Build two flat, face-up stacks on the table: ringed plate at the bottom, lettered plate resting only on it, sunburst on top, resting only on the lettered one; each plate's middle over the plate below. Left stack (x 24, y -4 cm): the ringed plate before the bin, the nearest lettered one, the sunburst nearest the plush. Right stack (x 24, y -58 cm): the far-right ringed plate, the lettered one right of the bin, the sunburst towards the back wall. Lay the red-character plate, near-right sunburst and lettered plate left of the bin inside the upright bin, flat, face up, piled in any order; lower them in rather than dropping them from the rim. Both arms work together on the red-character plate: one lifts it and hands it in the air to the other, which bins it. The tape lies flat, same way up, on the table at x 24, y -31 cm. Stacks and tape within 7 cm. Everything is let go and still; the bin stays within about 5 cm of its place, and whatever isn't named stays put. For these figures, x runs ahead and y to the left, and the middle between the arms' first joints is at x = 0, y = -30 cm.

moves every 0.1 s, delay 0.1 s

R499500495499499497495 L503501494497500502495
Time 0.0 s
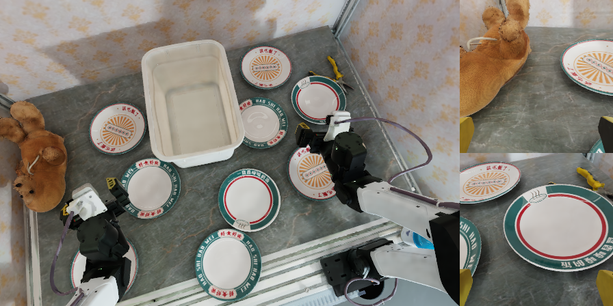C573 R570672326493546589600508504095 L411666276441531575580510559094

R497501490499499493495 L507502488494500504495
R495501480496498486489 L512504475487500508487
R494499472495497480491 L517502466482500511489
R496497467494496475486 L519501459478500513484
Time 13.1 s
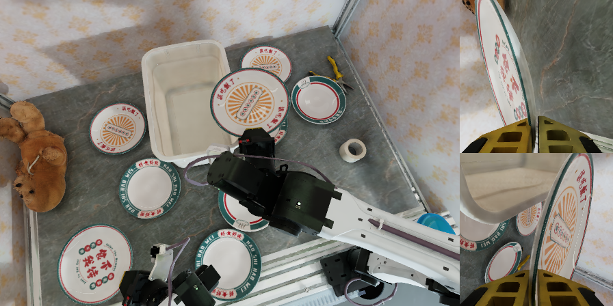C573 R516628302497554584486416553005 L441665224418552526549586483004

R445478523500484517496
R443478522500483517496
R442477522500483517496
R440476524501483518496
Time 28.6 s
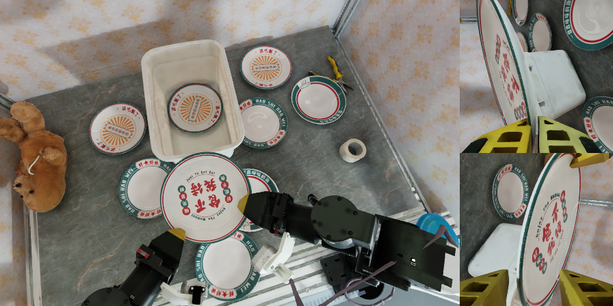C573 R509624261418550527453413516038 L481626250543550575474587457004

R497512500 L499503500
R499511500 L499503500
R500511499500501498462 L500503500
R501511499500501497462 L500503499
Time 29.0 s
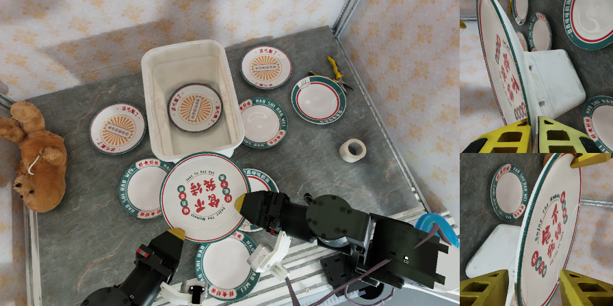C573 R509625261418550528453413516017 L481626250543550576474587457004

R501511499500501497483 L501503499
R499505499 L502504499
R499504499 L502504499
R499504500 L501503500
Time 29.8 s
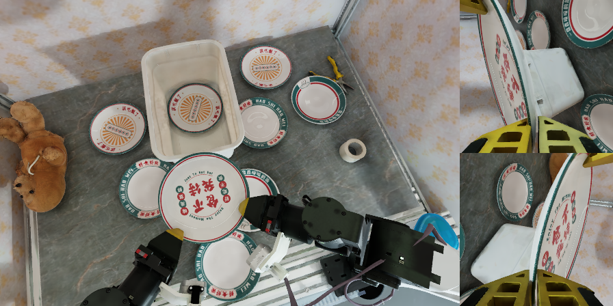C573 R509627261419552528451414516004 L480627250542551575474586457004

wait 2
L501500501500500500517
L501500501500500500517
L501500500500500500514
R502496502
R501495502
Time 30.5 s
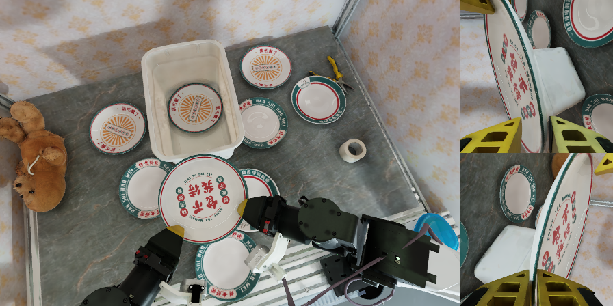C573 R508628260420553527450415517004 L480626251542550576474586457020

R501495501
R501495501 L500501498499500500514
R501495501 L499500497499500500514
R501495501 L494498490498500501510
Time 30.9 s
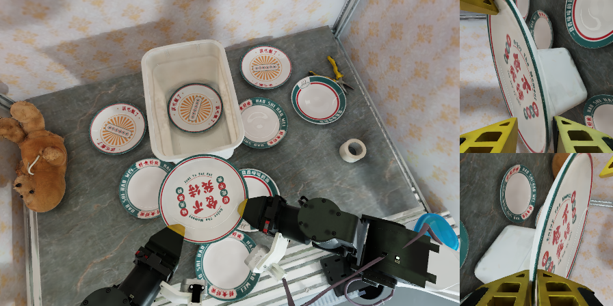C573 R508629260420553527450415517004 L481625251542549576475587459033

R501495501 L489496483497500501500
R500494501 L483490474497500502500
R500495500 L479486467497500502500
R497486507500503503497 L476492468495495503500
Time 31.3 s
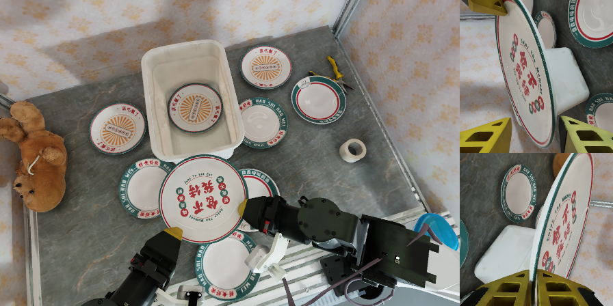C573 R508629260420553527449415517004 L479620247543545578476589461035

R494477513500508503497 L474506470491490504500
R488471525500513504497 L469530477488485506500
R483466536500518506497 L461544483487481507500
R484469536500517507497 L460547488488481508500
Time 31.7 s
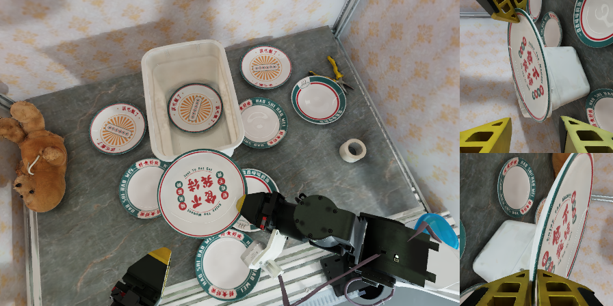C573 R506625264422553533450415520004 L475618240540544581481590460035

R486475539500518506497 L462557492487481508500
R485478542500519506497 L464559495487481508500
R482478546501520506497 L464563496487480507500
R486479538501516507497 L469549496490484506500
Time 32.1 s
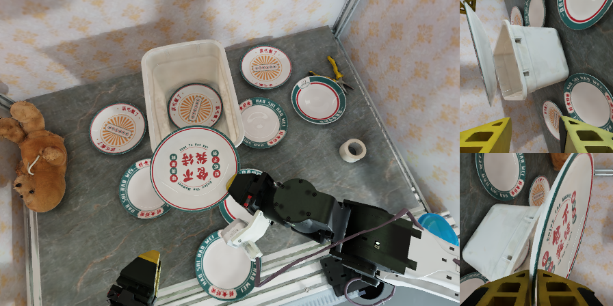C573 R501624275429555544453416528004 L468631239528550582485586452035

R486479540501517507497 L472547499490483506500
R484478544502518508497 L475548503491481505500
R480477550502520508497 L476554506491479505500
R481482553501521507497 L477554510491477504500
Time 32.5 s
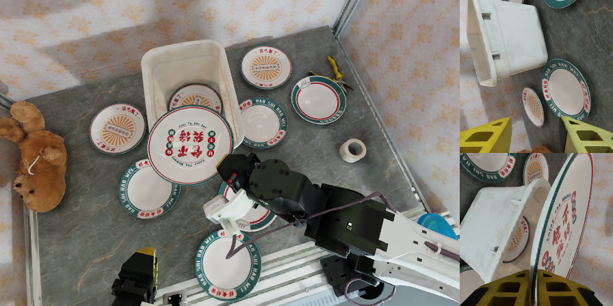C573 R497623285436555554457417534004 L463644240515557581492582444035

R482484553501522506497 L480549513492477504500
R483485552501522506497 L481546514492478503500
R485488550500522505497 L480544515493478503500
R489492546499521504497 L479539514495479502500
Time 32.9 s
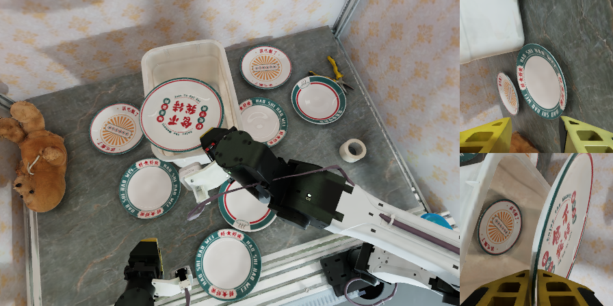C573 R489622299446554564465416541004 L460658244500563577501577437035

R493496541498519502497 L479534513496481502500
R497498534498517501497 L479528510496482502500
R500499524498513501497 L482520505497486502500
R501499520499512501497 L483518503497488503500
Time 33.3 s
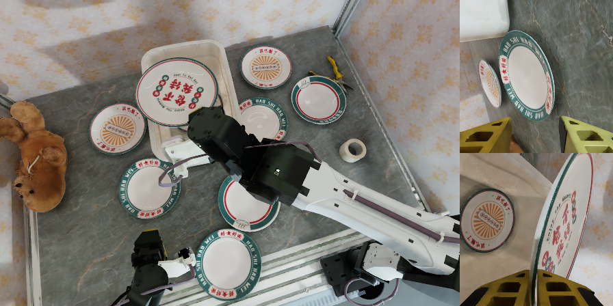C573 R486622309454555570471417547004 L458666249491566575511575435035

R501499518499511501497 L482519500497489504500
R499498519500511501497 L481520499496490504500
R500499519500510501497 L481520498495491505500
R501499518500510501497 L481519497494491505500
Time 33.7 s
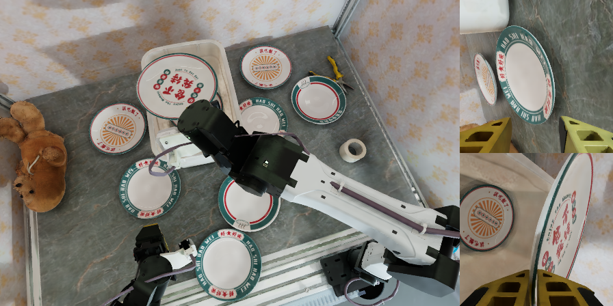C573 R484623312458556571474417549004 L457669252487566574516575436035

R502499517500509501497 L482519496494491505500
R502499517500509501497 L482519496494491505500
R502498516500509501497 L481518495495492505500
R502498513500508501497 L482516493495493505500
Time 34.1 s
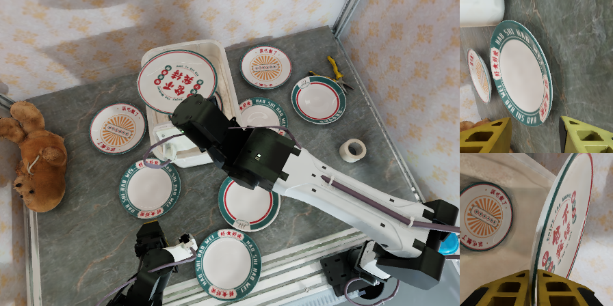C573 R483624315461557572476418551004 L456671253485567573519574436035

R503498510501507500497 L483514491495494505500
R504498509501506500497 L484513490494495506500
R504498508501506500497 L484514490494495506500
R503497508501505501497 L483514489494495507500
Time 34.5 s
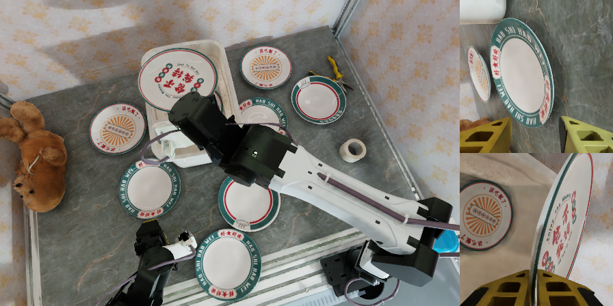C573 R483624316462557573476418552004 L456671254485566573520575437035

R503498507501505501497 L483513489494495507500
R503499505501503500497 L485512490494496506500
R502499503 L489510491494498505500
L493509492495499504500
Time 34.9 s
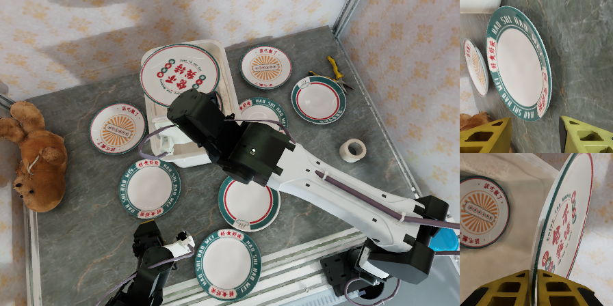C573 R484623318465556575479417552004 L453673253480567571520574436035

L496506494496500502500
L498504496
L500501498
hold
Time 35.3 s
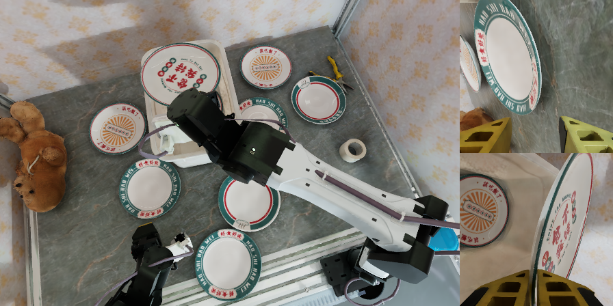C573 R484623318465556575479417552004 L452674251478569568519572433035

hold
L502499501
L502499501
L502499501
L502499501
L502499501
L502499501
L502499501
L502499501
L501499501
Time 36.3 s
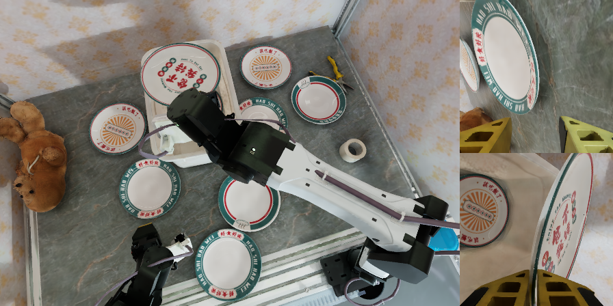C573 R484623318465556575479417552004 L452675251478570568519572433035

L501499501
L501499501
R500510502498500498497 L500504507
R502521505495499497497 L500509513
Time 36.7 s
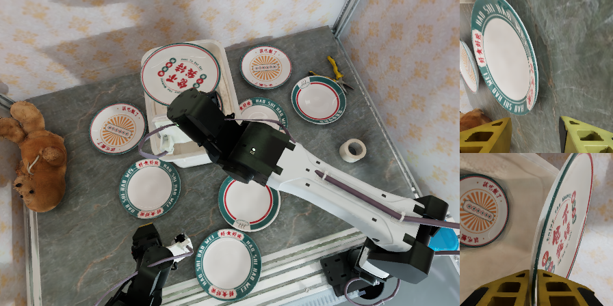C573 R484623318465556575479417552004 L452675251478570568519572433035

R503534508492499495497 L500514519
R504544510490498493497 L502516522
R503550511488498493497 L502514524
R500552510487497493497 L503509526504502499500
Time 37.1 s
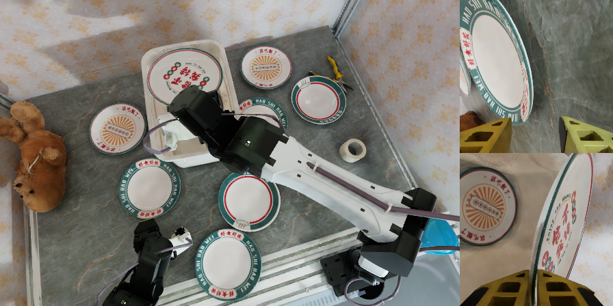C573 R486633322469562572475422557004 L451681255477572566520570431035

R498541506490497495497 L503504521505502499500
R496537507490497496497 L503502521504502499500
R495535508490497497497 L502501522504502499500
R495527508491497498497 L501503519
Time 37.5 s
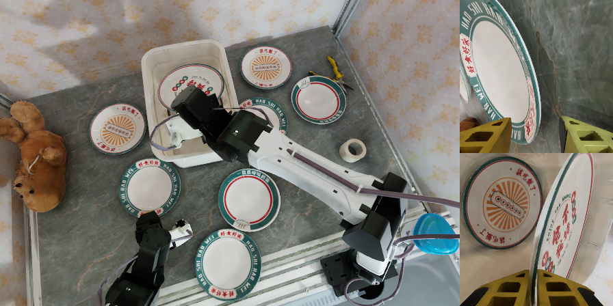C573 R485645325473570566471429564004 L450683259477571567520571432035

R497535507491498498497 L501500521503502500500
R499541506489498496497 L502497525504502499500
R498545505489498496497 L502496523503501499500
R497547504489498497497 L504493520504501499500
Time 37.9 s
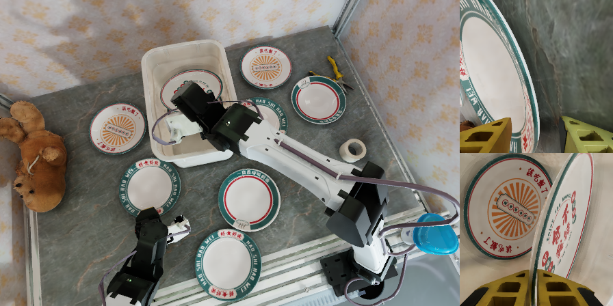C573 R484655329475575561469434568004 L448686262477571566520570432035

R500541499491498497509 L505493514503502499465
R500533497492498498500 L504494511503502500465
R500527494492498498514 L504494511502501500484
R501526492491498497500 L502498507500500500494
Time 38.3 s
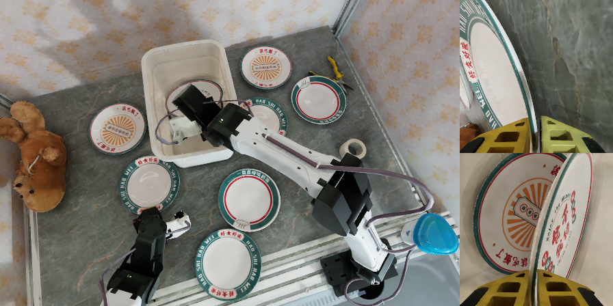C573 R484666331477580556467440573010 L449684265478569569519572434006

R503531489489498496496 L501492504503500501494
R506540486487498494491 L499486501507500502495
R509545484486499493500 L495474495511500503495
R511546483485499492500 L490461491514500504495
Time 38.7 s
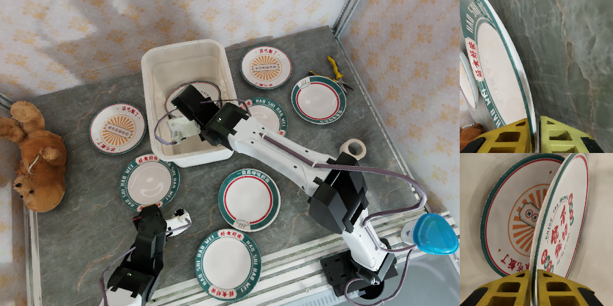C573 R483669330477582553465442574006 L449682266478567571518575436005

R511539484487500493500 L489464489513499504496
R511535484487500494500 L485458491514498504496
R511532485488500495500 L482453492514498504496
R511531485488500495500 L482457492513497503496
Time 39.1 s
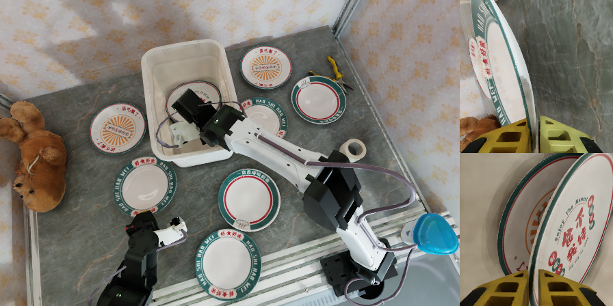C573 R483674329479584550464446576006 L447673261478561576515579441005

R511531485488500494513 L486468496511497503496
R511531484488500494513 L493483500507498502496
R511519486490500495508 L496490502505498502496
R510506488493500496500 L496488503507498501496
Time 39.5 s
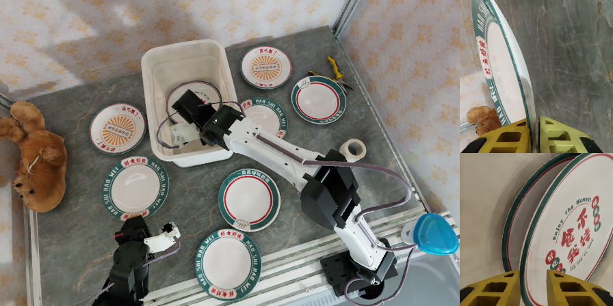C573 R484676329480585548463448577019 L444669259477559578513581443005

R508489491496500498500 L497485505508497500496
R507476493500499500500 L497484506509497500496
R507471494501499500500 L497483507509497500496
R507459495504500501500 L498484507509498499496
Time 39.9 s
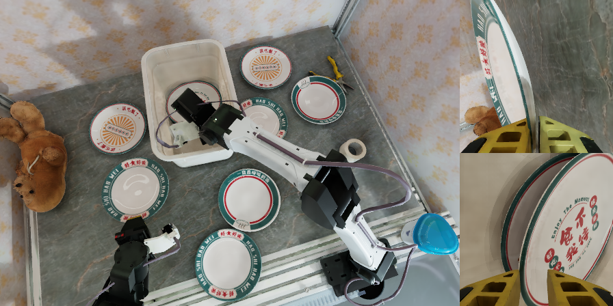C573 R483674329479585549464447577020 L444669259476558577513581443005

R507446495507500503500 L499486507508498499496
R507440495509500503500 L500489506506499499496
R507436494510499504500 L500493504504500499496
R507440493510499503500 L500496502
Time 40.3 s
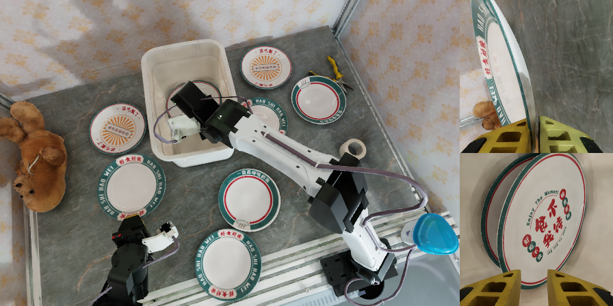C573 R484658331475578557468438572020 L443666260474554581514584448005

R506450490509499502500 L501498501
R507461487506500500500
R507467485504502499500 L501502500
R520475484501505498506 L501502499
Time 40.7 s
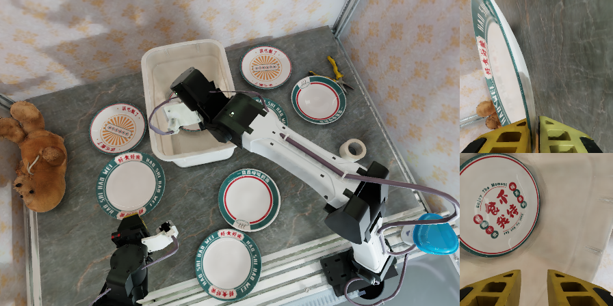C573 R484643332472570566474428565020 L443665261475552581514585450005

R535481483499509497506 L501502499
R550491482497511496506 L501502499
R559503481494512495500 L501502500
R560514483493512495500 L501502500
